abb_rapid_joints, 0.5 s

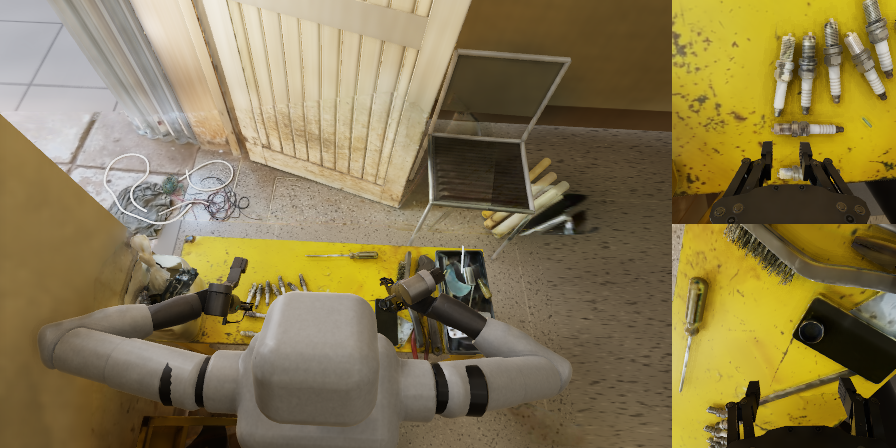R joints 19 60 -54 -126 141 -27 -72, 285 -191 144, 19 11 -98, -85 -47 -22, 71. L joints -41 74 91 -121 -109 24 47, 248 270 79, 17 -2 -99, -10 -99 1, 25. Camera -38 -11 1284, 44 -1 -90, 3 -100 2
T_ROB_R: MoveAbsJ [19.3,59.6,-54.3,-126.3,140.9,-26.9,-71.6], vmax, fine, tool0;
T_ROB_R: g_MoveTo 71.1;
T_ROB_L: MoveAbsJ [-40.8,74.3,90.7,-120.6,-109.2,23.6,47.1], vmax, fine, tool0;
T_ROB_L: g_MoveTo 25.4;

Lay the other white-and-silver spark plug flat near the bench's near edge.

T_ROB_R: g_MoveTo 71.9;
T_ROB_L: MoveAbsJ [-43.4,74.8,90.5,-117.9,-102.9,31.9,39.5], vmax, fine, tool0;
T_ROB_L: g_MoveTo 25.6;
